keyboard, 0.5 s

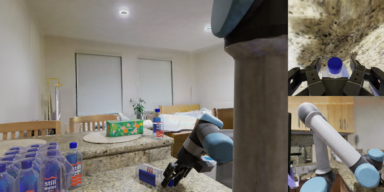R 93 325 648, -51 84 19, -69 -26 -68, 60. Camera 357, 0 -2 100, 100 2 0

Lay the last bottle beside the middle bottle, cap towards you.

> a8 r66 w3 k5 e3 l1
